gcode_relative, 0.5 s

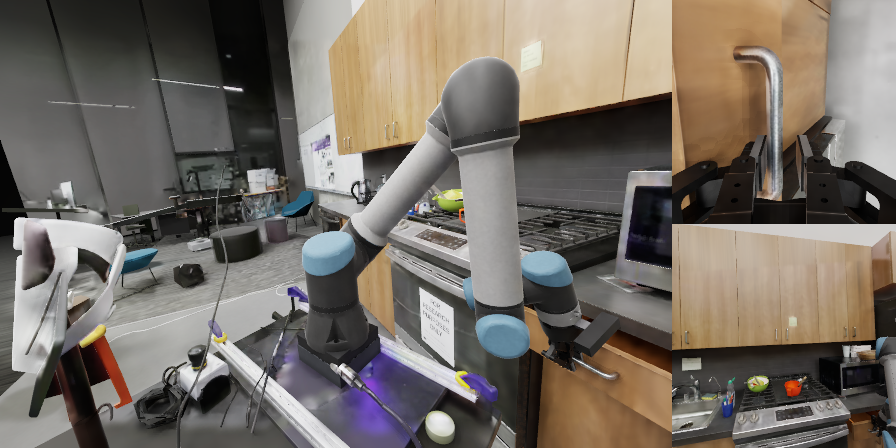R 359 -402 56, 39 -18 -90, -81 39 -43, 21. Camera -378 -419 551, 68 70 -21, 69 -71 -10

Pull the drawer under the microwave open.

G91 G1 X-27.0 Y13.3 Z-0.3 A0.0 B0.0 C0.0 S21.2
